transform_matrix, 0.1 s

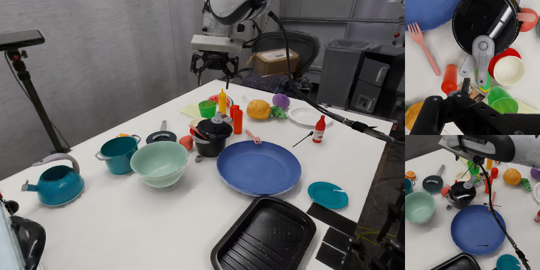R 778 3 216, 11 3 -99, 84 52 11, 88. Camera 298 582 509, 57 -62 -54, -75 -66 -5
matrix: -0.523 0.845 0.113 0.778 0.852 0.523 0.029 0.003 -0.035 0.111 -0.993 0.216; gripper: 0.088

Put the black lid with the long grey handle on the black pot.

matrix: -0.509 0.856 0.092 0.767 0.861 0.509 0.022 0.003 -0.028 0.090 -0.996 0.211
